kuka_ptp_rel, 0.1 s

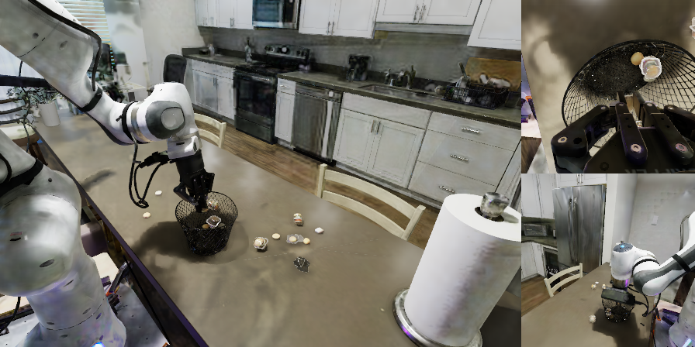R joints -17 -22 42 -156 0 136 104, 359 96 106, 3 -26 -97, 99 16 -1, 16. Camera -11 -507 590, 63 62 -47, 72 -70 4

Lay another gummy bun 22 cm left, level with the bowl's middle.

PTP_REL {A1 1.22, A2 0.00, A3 0.17, A4 0.64, A5 0.02, A6 -0.35, A7 -1.04}
GRIP(6.5)
